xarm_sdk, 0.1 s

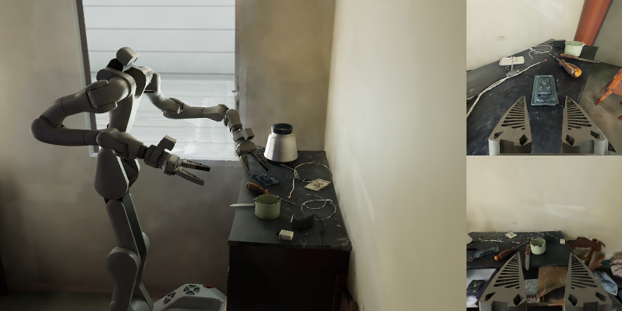R 357 -264 176, 94 -1 -35, -2 -100 -2, 119. L 547 163 29, 46 -64 -61, -82 -58 0, 97. Camera 614 -1771 814, -9 94 -34, 100 10 0
right.set_servo_cartesian([357.2, -263.9, 175.5, -176.2, -69.6, -4.9])
right.set_gripper_position(844)
left.set_servo_cartesian([547.4, 163.1, 29.1, -179.8, -52.1, -54.8])
left.set_gripper_position(687)

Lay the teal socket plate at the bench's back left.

right.set_gripper_position(849)
left.set_servo_cartesian([552.3, 159.2, 23.0, -179.7, -52.1, -54.6])
